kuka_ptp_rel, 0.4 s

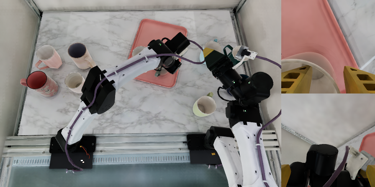R joints -7 38 25 15 -41 56, 283 -233 289, 85 53 2, 31 -48 -82, 92. L joints -52 137 125 -52 -4 -8, 351 -143 84, 31 -30 -90, -70 -72 0, 37. Camera -34 7 810, 32 -1 -95, -2 -100 0

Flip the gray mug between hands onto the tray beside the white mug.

R: PTP_REL {A1 0.10, A2 -0.09, A3 0.45, A4 -4.47, A5 -1.00, A6 -4.81}
R: GRIP(73.1)
L: PTP_REL {A1 1.13, A2 -6.58, A3 3.63, A4 -8.48, A5 -0.66, A6 -1.01}
L: GRIP(37.8)
